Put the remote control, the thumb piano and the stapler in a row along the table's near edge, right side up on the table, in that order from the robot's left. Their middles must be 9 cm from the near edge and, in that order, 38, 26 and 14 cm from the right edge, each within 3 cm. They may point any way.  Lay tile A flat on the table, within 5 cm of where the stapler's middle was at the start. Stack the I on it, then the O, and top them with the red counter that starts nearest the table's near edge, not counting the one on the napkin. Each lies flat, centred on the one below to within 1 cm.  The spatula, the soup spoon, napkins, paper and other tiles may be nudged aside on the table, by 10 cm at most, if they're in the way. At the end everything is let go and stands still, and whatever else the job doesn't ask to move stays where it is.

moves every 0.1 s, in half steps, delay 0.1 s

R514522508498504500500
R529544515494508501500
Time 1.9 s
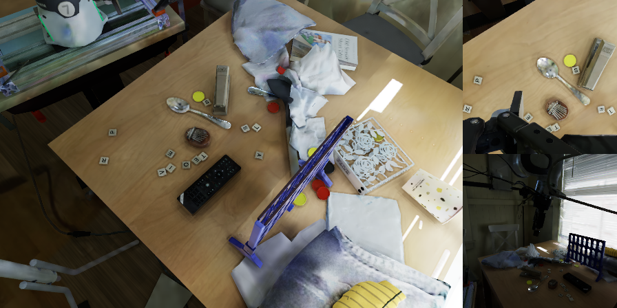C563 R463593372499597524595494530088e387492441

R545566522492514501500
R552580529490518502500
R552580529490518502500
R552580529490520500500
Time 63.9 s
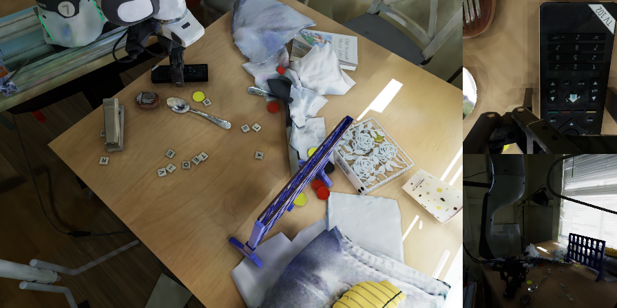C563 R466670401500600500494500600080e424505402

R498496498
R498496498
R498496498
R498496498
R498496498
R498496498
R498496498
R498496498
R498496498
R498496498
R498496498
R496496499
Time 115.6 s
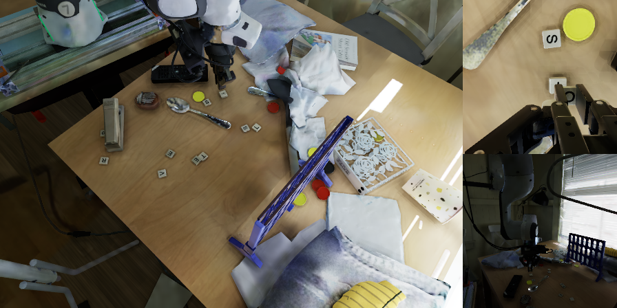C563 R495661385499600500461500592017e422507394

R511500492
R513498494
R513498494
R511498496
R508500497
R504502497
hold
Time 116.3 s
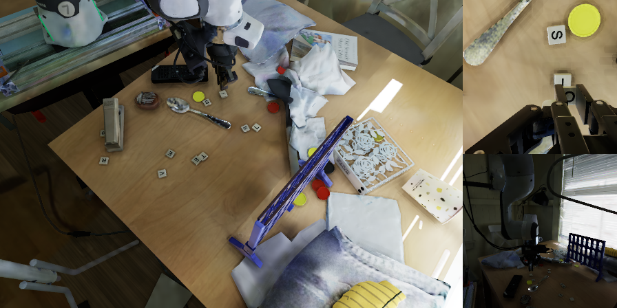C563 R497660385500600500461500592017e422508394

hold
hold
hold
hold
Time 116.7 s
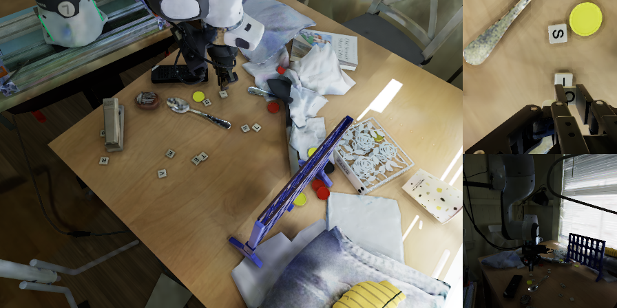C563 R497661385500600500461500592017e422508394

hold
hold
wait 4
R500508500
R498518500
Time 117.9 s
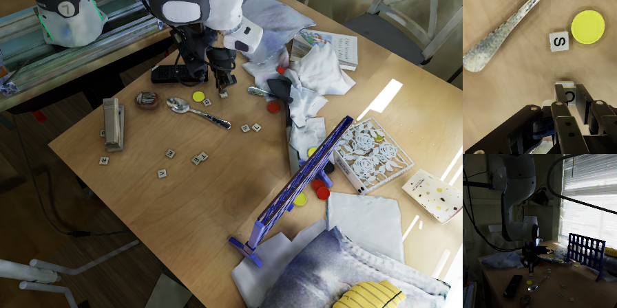C563 R495664384498600499459500591017e424509393

R509522504503502495490
R511520506503504493490
R511518506503504493490
R511514506503504493490
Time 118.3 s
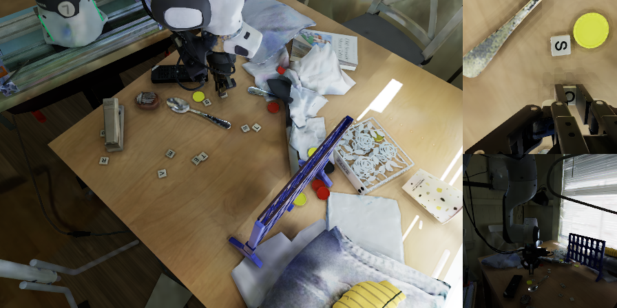C563 R495666384497600498460500591017e425511392

R511510506503502493490
R511506506503502493490
R511504506503502493490
R511504506503502493490
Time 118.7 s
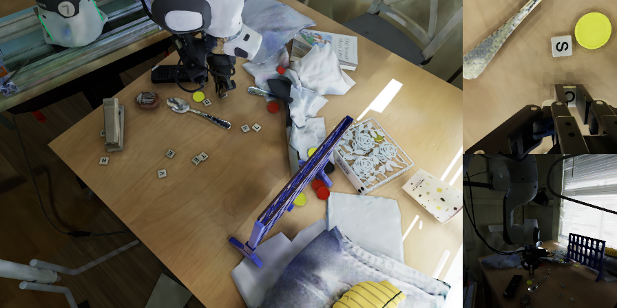C563 R495667384497600499460500591017e426511391

R509504506503502493490
R507504507
R503504506
R501502504
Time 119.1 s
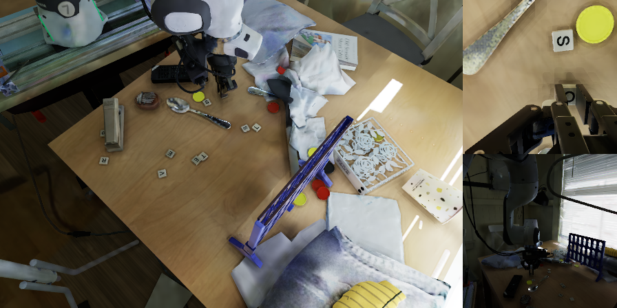C563 R496667384500600500460500592017e426512391

hold
hold
hold
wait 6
R498498500500500500520
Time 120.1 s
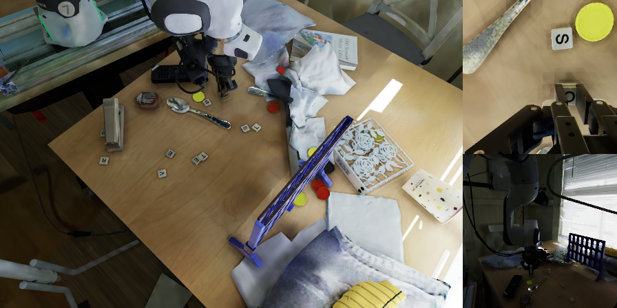C563 R496668385500600500460500592017e426512390

R498498500500500500520
R498498500500500500520
R498498500500500500512
hold
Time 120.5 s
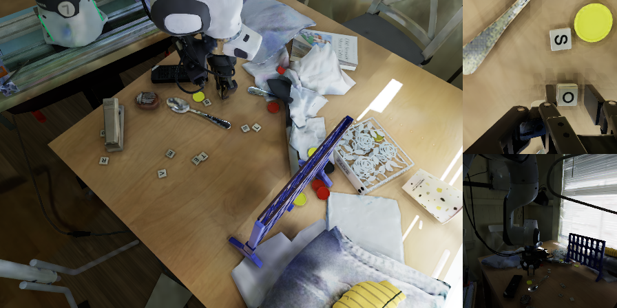C563 R496668385500600500460500592036e426512390

hold
hold
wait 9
R502474500
R502450498500496500500
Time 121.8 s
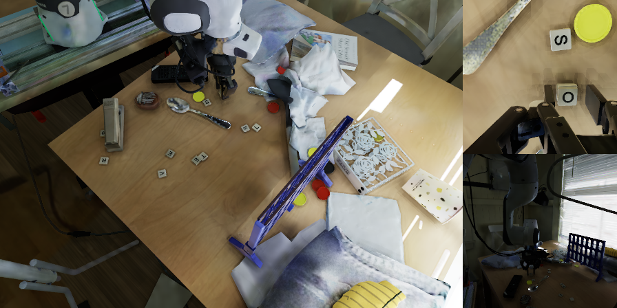C563 R496667385501600500460500592036e425511391

R528426489500488502500
R547414479499478504500
R568430471499474504500
R584454468501474504500
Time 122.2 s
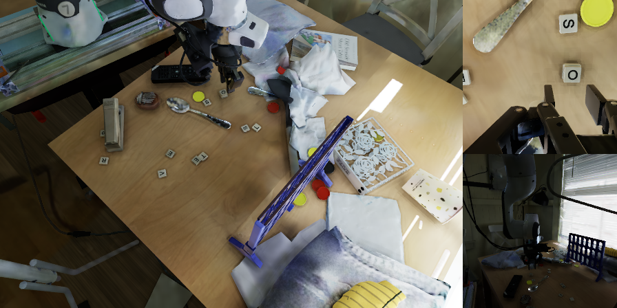C563 R502656383502600498455502589036e422508393

R588478470503476506500
R591496473505478505500
R592510479507478505500
R587518484509480504500
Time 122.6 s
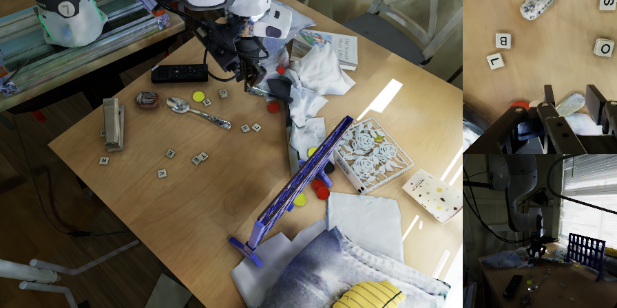C563 R513651377502600496446505584036e424510392

R577520488509482504500
R557520491507486505500
R547520491505488505510
R541520492505488505510
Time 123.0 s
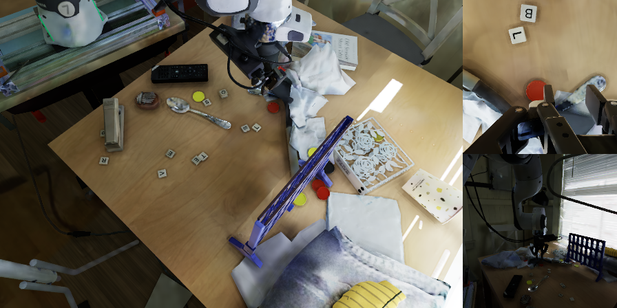C563 R521652375503600498442503581038e427514388

R537518493503488506508
R535518492503490506500
R531520492503490506500
R529520491503490506500
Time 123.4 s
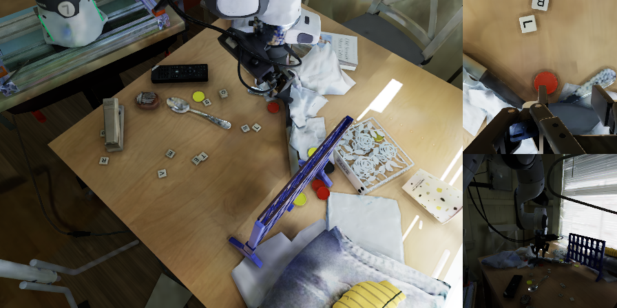C563 R525652375503600499439503580047e429517387

R529520491501490506500
R525520491501490506500
R521520494501492506500
R515520495501492506500
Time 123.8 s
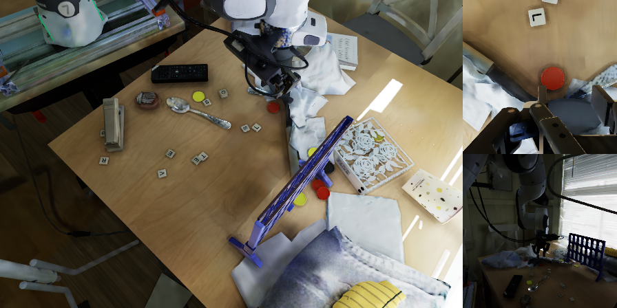C563 R528652374503600499438502578047e430518386

R511518496501494506500
R508518497501494506500
R508516497501494506500
R506516497501494506500
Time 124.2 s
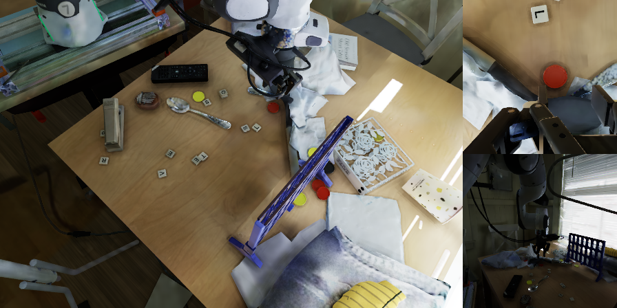C563 R528652374502600500437502578047e431519385

R508514497501496506500
R506512499
R504506499
hold
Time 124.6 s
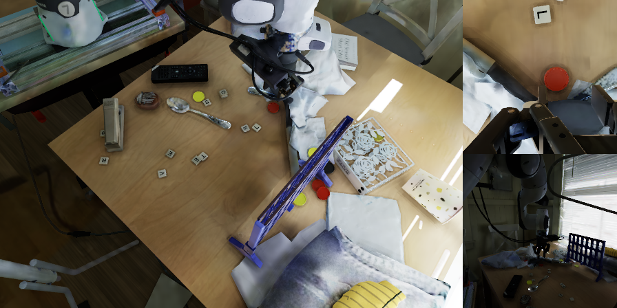C563 R529655373500600500436500577047e433521385

hold
R498496498
R498496500
R496498501
R496498501
R496498501
R496498501
R496498501
R496498501
R496498501
R496498501
R496498501
R496498501
R496498501
R496498501
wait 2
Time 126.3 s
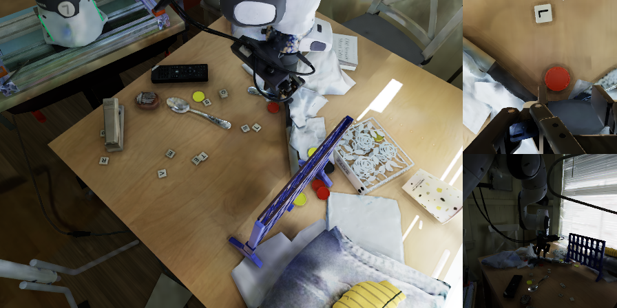C563 R529654373500600500436500577047e433521385

hold
hold
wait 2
R506522499
R508542497
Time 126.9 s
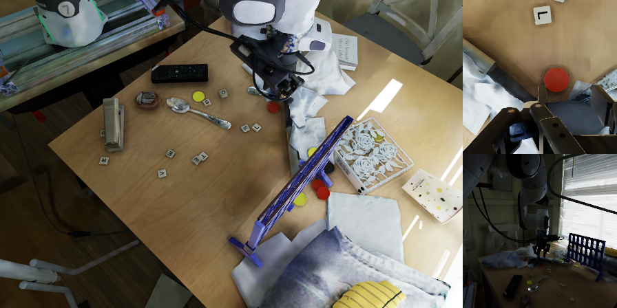C563 R529654373499600500436500577047e433521385

R510542498
R514552501
R521554504
R525554504
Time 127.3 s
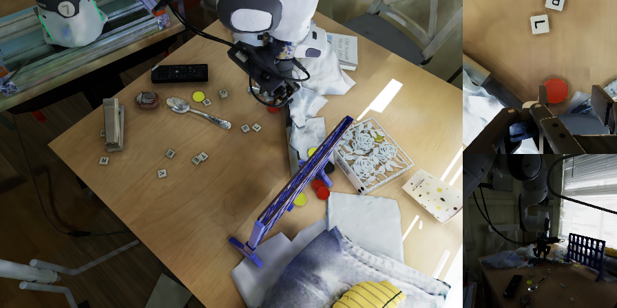C563 R526659372498600500436498576047e434523384

R527548503
R529542501499502494500
R529538501499502494500
R529536501
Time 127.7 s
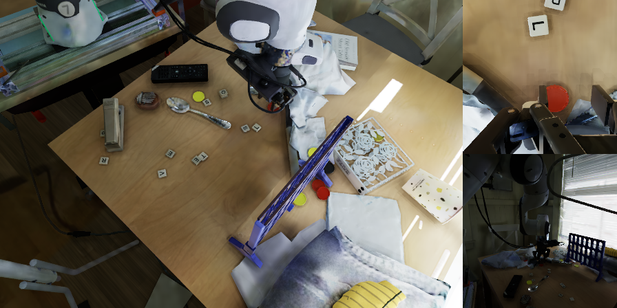C563 R526664373498600500435499576047e435525383

R529532501
R529528501
R529526501
R527526501
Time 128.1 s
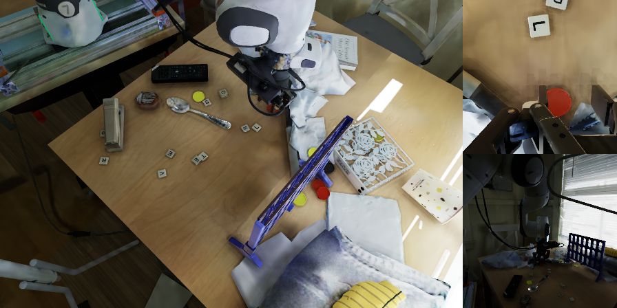C563 R527666373498600500435499576047e436527382

R527526501
R527524501
R527522501
R527520501
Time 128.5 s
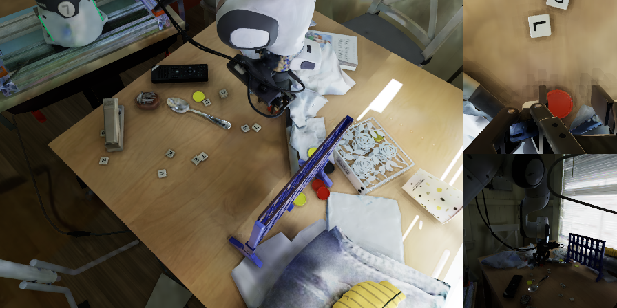C563 R527667373498600500435499576047e437528382

R527518501
R523516502
R514512501
R508506499
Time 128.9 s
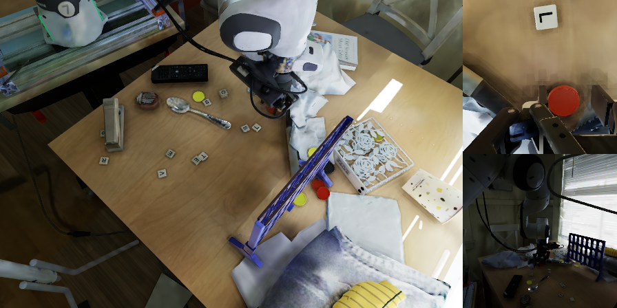C563 R530669373500600500436500577047e438530382

hold
R500496498
R498496498
R496496501
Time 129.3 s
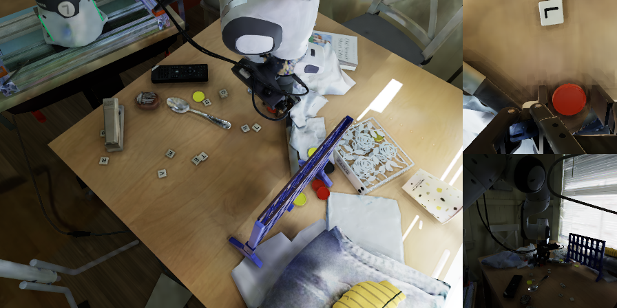C563 R530670373500600500436500577047e439531381

R496496501
R496496501
R496496501
R496496501
R496496501
R496496501
R496496501
R496496501
R496496501
R494498503
R494498503
R494500503
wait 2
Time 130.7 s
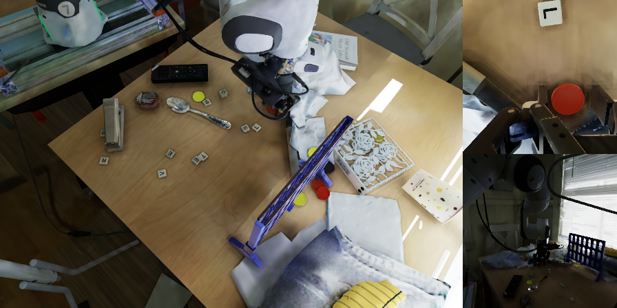C563 R530669373500600500436500577047e439530381

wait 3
R502500498
R502502498
R502502500500500500460
R502502500500500500460
